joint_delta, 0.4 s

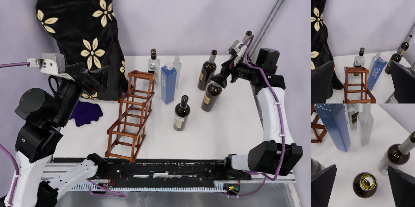R joints -10 78 80 -36 -53 -31, 363 -234 326, 61 72 -34, 77 -64 4, 84. L joints -33 47 88 -31 -15 -8, 213 214 538, 94 -30 16, -33 -93 19, 84. Camera -160 12 968, 49 3 -87, 1 -100 -3

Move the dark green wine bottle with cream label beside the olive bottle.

R572455493367523438501
